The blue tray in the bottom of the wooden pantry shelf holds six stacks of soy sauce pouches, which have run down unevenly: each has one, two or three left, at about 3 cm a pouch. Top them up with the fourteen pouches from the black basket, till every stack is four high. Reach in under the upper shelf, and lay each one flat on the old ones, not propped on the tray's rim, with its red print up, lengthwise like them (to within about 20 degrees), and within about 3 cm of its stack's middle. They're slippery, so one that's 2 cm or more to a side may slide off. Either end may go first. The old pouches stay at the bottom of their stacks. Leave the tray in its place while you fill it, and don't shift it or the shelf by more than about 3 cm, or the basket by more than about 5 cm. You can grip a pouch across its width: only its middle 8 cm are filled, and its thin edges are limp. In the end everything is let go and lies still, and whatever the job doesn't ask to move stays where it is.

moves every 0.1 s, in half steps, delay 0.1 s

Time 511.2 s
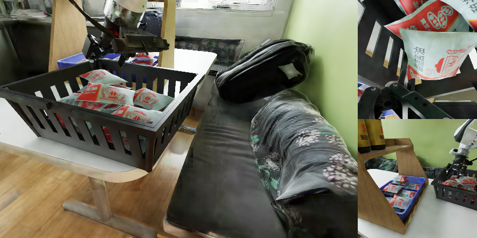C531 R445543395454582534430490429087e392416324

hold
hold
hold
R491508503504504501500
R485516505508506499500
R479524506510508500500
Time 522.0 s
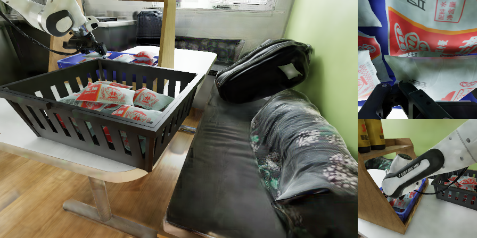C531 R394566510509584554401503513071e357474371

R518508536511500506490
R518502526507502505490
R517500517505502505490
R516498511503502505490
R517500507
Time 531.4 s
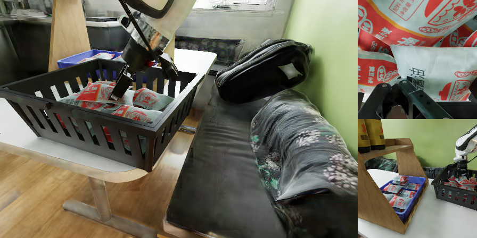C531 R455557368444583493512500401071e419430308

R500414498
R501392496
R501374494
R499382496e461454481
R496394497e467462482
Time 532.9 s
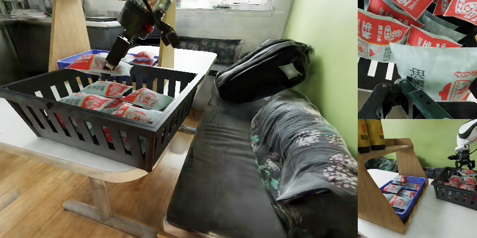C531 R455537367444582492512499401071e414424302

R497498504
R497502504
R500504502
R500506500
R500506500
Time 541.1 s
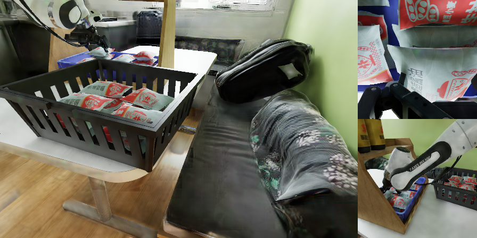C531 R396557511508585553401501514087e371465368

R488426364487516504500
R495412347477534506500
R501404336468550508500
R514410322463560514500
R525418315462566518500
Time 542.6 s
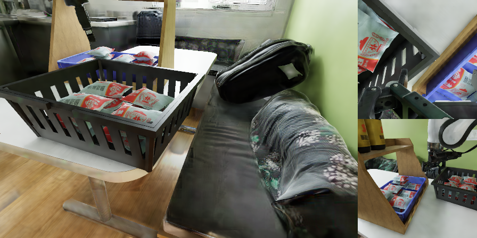C531 R426531427522597502466505594087e365412331

R545556364513562474500
R538574377512560470500
R524584409509552471500
R516588436507544473500
R510574467506532479500
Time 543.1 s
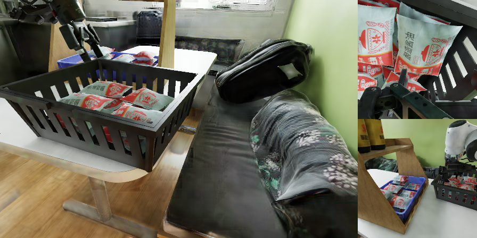C531 R436543397539591491511505599087e366409325

R512562488504522480500
R513542506504510487500
R511524516504502491500
R511512520503498494500
R510504522505496497500
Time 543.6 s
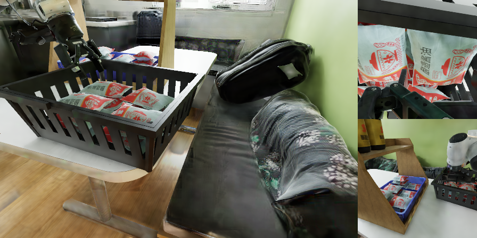C531 R436550393544589486522504597087e363412330

R508502524505496497500
R508502524505496497500
R506502521503496496500
R505504515
R504504509
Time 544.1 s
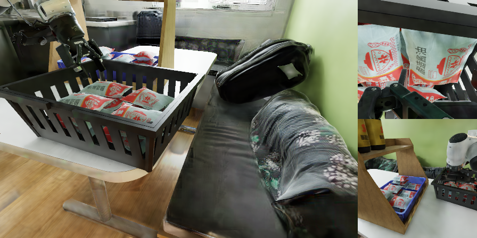C531 R437550395545589489521502598087e363412332

R503502505
hold
hold
hold
hold
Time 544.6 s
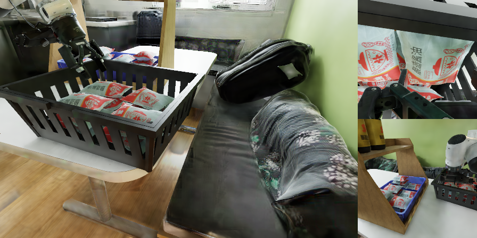C531 R438551396546588489520502598087e362414333

R496500497
R496500497
R496500497
R496500497
R496500497
R501510496
R503520494502500498500
R509536494
R516550491
R522558492
R526560492
R523556494
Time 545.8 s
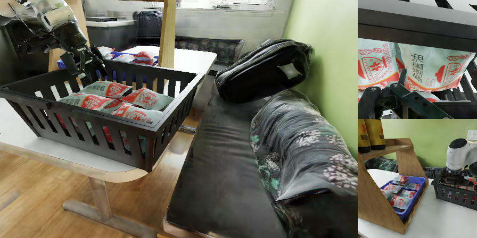C531 R439556395547588490520501598087e361416337

R518552499
R516542503
R513532506
R511526506
R508522503
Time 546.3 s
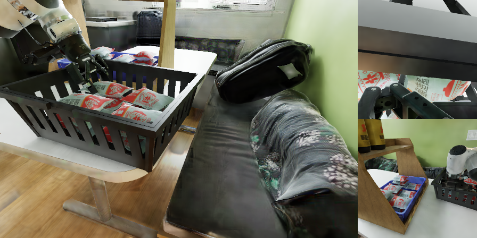C531 R441562394548587490519501598087e361420342

R506520503
R506516503
R505514505
R503514505
R503512505
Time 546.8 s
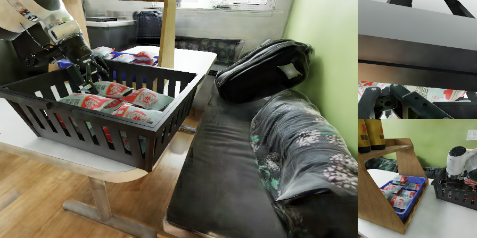C531 R442563394548587490519501598087e362421343

R503510505
R503506505500500502460
R504504503500498500460
R502500502500498500460
R501500494500498500460
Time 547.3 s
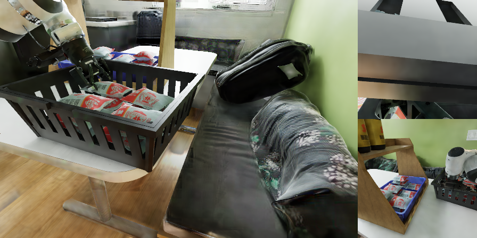C531 R442564395547588490521500598073e362422344

R499502494498498500460
R499500494498498500460
R499488494498498500460
R499476494
R499450494
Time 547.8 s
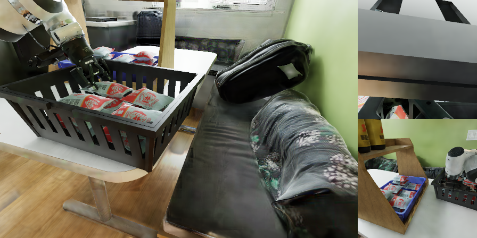C531 R442564395547588490521500598071e362422344

R499422494
R497388493
R491362492
R487358492
R484366487
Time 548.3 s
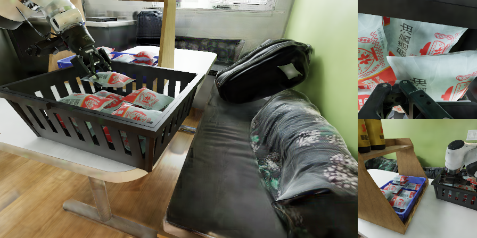C531 R444554396548587490521500598070e362417338

R485392483
R485414481
R485444479
R487464481
R489476482
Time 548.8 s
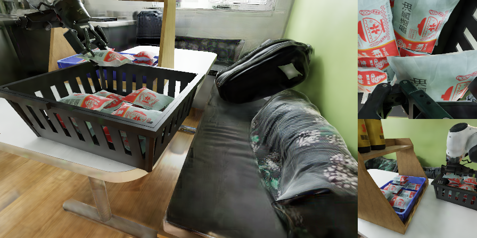C531 R443539397547588491521499598070e365409325

R491480484
R493480484
R494478487
R494480489
R495484493
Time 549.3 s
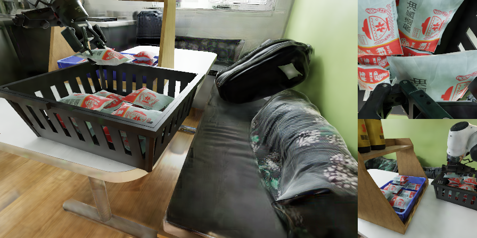C531 R443538395547587490520501598070e365408323

R495492495
R496498497
hold
R502504502
R504504503
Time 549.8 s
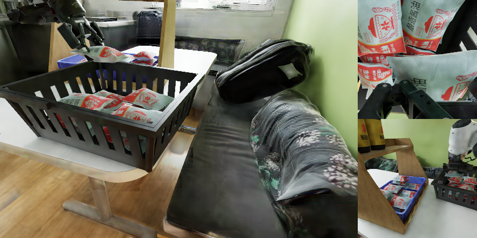C531 R442536394547588490520501598070e367407319

R503502505
R504502503
R504502503
R504502503
R504502503
R504502503
R503500505
R503500505
R503498507
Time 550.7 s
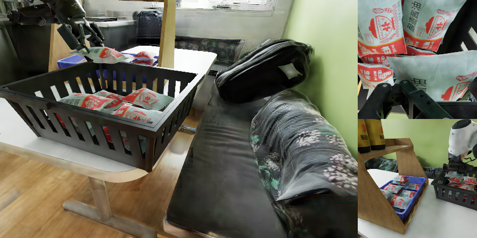C531 R442536394547588489520501598070e366407320

R503498507
R501498504
hold
hold
hold
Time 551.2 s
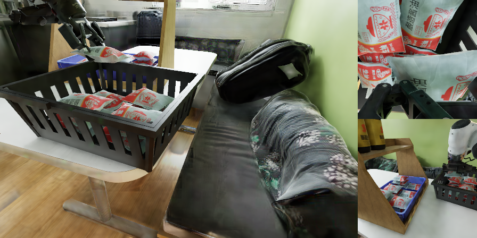C531 R442536395548587490520501598070e366407321

hold
R495502517501494504490
R491504537501488504490
R485506574503472509490
R479508604502458513490
R477512638499444516490
R475514660499434516490
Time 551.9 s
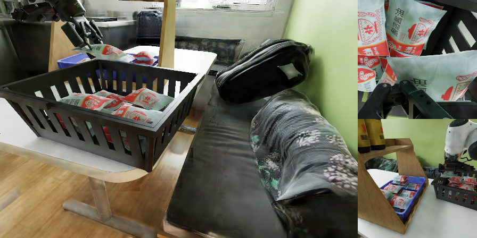C531 R438536405545589497506500600070e365409324

R477516677498430514490
R479516683498426510490
R483518686497426506490
R487518689500424502490
R488518693502424498490
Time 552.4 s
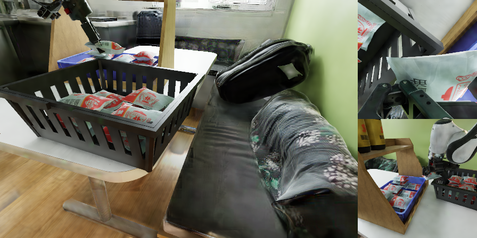C531 R429539439535593515458501591070e366418339

R491518696505424497490
R495520696509424494490
R497522699514424492490
R505530698518426491490
R513538699522426490490
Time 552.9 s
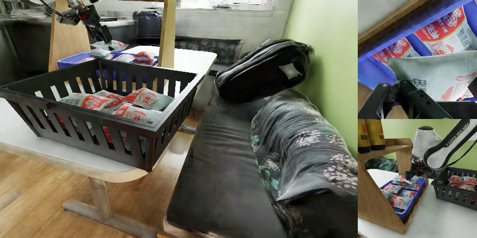C531 R423544471526591532421502561070e374434352

R521544687526432490490
R528546676528436491490
R530544652528446493490
R531540634527452495490
R529526609525464496490
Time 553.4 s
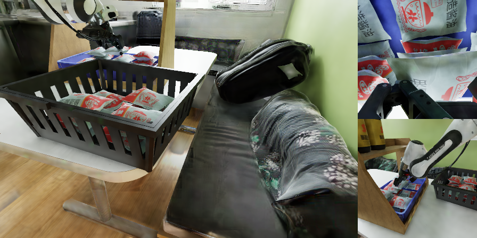C531 R423554495515587547404501528070e385454361

R527514588523472498490
R523502567519482497490
R516498550514488499490
R510500534510492500490
R506500523506494499490
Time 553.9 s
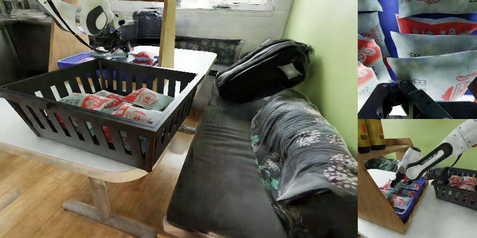C531 R426558506509582557401500515070e391470364

R505500515504496501490
R506502511
R504502509502496500517
R504500509502496500517
R503500507502496498517
